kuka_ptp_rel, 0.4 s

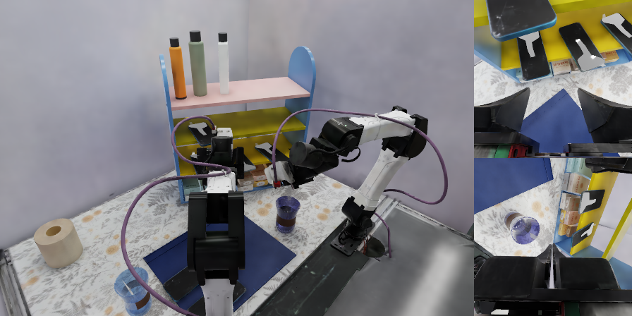R joints 68 69 71 -67 37 -18, 185 -138 231, 69 8 -72, 71 -24 66, 1. L joints -43 98 75 1 -4 0, 388 -42 209, 72 -58 -38, -64 -77 -2, 86. Camera -201 457 750, 60 -59 -54, -70 -71 0

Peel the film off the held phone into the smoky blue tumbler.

R: PTP_REL {A1 0.18, A2 -2.05, A3 -13.36, A4 11.20, A5 -0.06, A6 0.05}
R: GRIP(0.0)
L: GRIP(85.9)
